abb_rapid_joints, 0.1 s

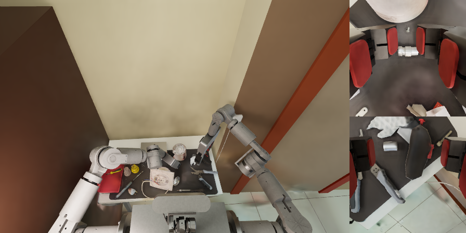R joints -17 94 -144 43 -131 95 -13, 553 -206 88, 10 3 -99, 76 -64 5, 106. L joints 165 -114 44 64 68 36 -40, 537 -6 23, 30 -27 -91, -70 -72 -2, 39. Camera -114 32 1259, 66 -3 -75, -3 -100 1
T_ROB_R: MoveAbsJ [-17.4,94.1,-144.3,43.3,-131.0,94.8,-12.6], vmax, fine, tool0;
T_ROB_R: g_MoveTo 106.0;
T_ROB_L: MoveAbsJ [164.9,-113.7,43.8,63.7,67.8,35.7,-40.4], vmax, fine, tool0;
T_ROB_L: g_MoveTo 38.5;

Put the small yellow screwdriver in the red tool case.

T_ROB_L: MoveAbsJ [164.8,-113.8,44.0,63.7,67.4,35.6,-40.3], vmax, fine, tool0;
T_ROB_L: g_MoveTo 16.9;
